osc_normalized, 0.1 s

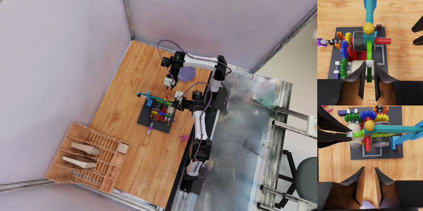R 308 -174 197, 0 74 -67, 100 1 0, 22. L 257 -90 162, 92 3 -39, 2 -100 -2, 13. Camera 214 303 1349, 10 -28 -95, -94 -34 0

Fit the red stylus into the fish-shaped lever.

[0.000, 0.000, 0.000, 0.000, 0.000, 0.000, 0.48, -0.001, 0.002, -0.009, -0.002, 0.054, -0.003, 1.00]
